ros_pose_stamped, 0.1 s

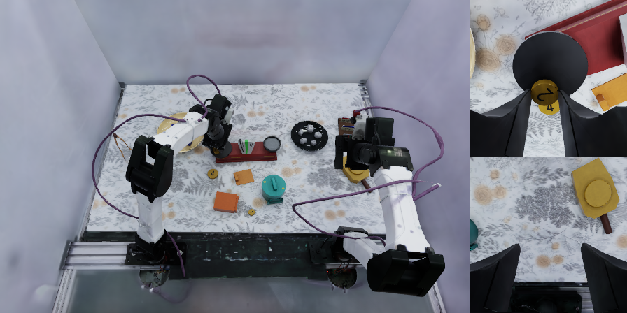R 244 -322 193, 58 0 -82, -1 -100 0, 71. L 375 107 80, 31 -11 -94, -35 -94 -1, 31. Camera -174 26 968, 50 1 -87, -1 -100 -2
right_pose: {position: {x: 0.2442, y: -0.3221, z: 0.1931}, orientation: {x: -0.953, y: 0.007, z: -0.302, w: 0.000}}
right_gripper: {position: 0.0709}
left_pose: {position: {x: 0.3751, y: 0.1066, z: 0.0804}, orientation: {x: 0.970, y: -0.176, z: 0.165, w: 0.026}}
left_gripper: {position: 0.0306}

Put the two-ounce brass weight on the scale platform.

right_pose: {position: {x: 0.2440, y: -0.3221, z: 0.1931}, orientation: {x: -0.954, y: 0.006, z: -0.301, w: 0.000}}
right_gripper: {position: 0.0700}
left_pose: {position: {x: 0.3750, y: 0.1040, z: 0.0721}, orientation: {x: 0.969, y: -0.179, z: 0.170, w: 0.030}}
left_gripper: {position: 0.0000}
